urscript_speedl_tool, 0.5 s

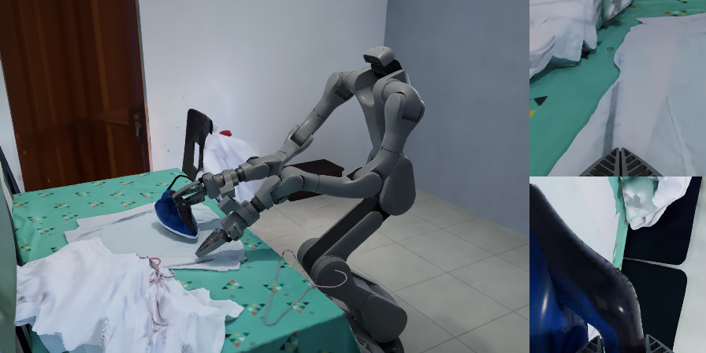R -324 692 1639, -89 25 -38, -14 -95 -27, 32. L -219 794 1423, -76 57 -30, -36 0 93, 0. Base. Camera 825, 0 34 94, 100 0 0

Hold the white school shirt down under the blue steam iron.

speedl(in_tool([0.005, -0.008, 0.003, 0.00, 0.00, 0.00]), a=5) # right
rq_move(255) # right
speedl(in_tool([-0.004, 0.000, 0.001, 0.00, 0.00, 0.00]), a=5) # left
rq_move(255) # left
set_base([0.000, 0.000, 0.000])
